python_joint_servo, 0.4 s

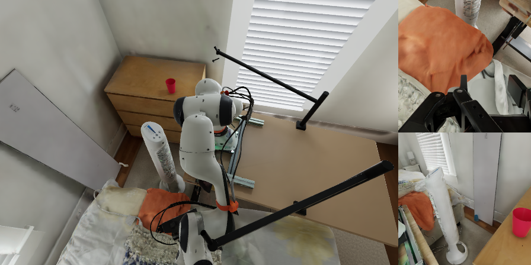R joints 83 35 17 -96 -27 98 -20, 7 548 143, 35 -42 -84, -76 -65 1, 53. Camera -96 664 1097, 16 -53 -83, -96 -29 0
arm.servo_j([1.441, 0.610, 0.302, -1.678, -0.476, 1.705, -0.348])
arm.gripper.move(0.053)

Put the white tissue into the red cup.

arm.servo_j([1.585, 0.789, 0.315, -1.515, -0.541, 1.630, -0.286])
